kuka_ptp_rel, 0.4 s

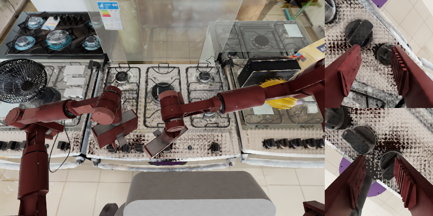R joints 32 95 -2 -96 99 79 64, 285 42 67, 7 13 -99, 61 -79 -6, 30. L joints -11 69 -19 -112 -107 116 46, 296 227 70, -24 16 -96, -57 78 27, 32. Camera 113 37 756, 46 0 -89, -1 -100 0

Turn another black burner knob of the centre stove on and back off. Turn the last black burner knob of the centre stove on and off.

R: PTP_REL {A1 2.28, A2 -3.08, A3 -1.62, A4 -3.45, A5 1.68, A6 -1.99, A7 33.47}
R: GRIP(31.3)
L: PTP_REL {A1 2.08, A2 4.04, A3 -2.49, A4 0.13, A5 3.09, A6 1.15, A7 29.81}
L: GRIP(30.4)
